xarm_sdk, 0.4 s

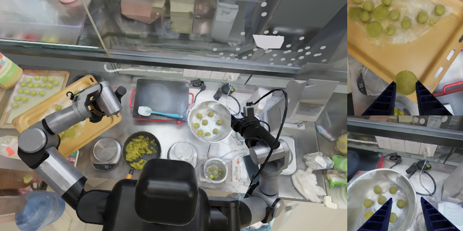R 439 -321 309, 77 22 -60, 27 -96 0, 49. L 386 359 292, 9 51 -85, 98 -18 0, 32. Camera 73 -32 1195, 35 2 -94, 9 -100 2
right.set_servo_cartesian([438.5, -320.8, 309.5, 180.0, -53.3, 15.6])
right.set_gripper_position(401)
left.set_servo_cartesian([386.1, 358.5, 292.4, -179.7, -31.4, 79.2])
left.set_gripper_position(264)

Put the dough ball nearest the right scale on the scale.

right.set_gripper_position(398)
left.set_servo_cartesian([430.9, 261.9, 231.4, -178.9, -34.4, 53.8])
left.set_gripper_position(246)
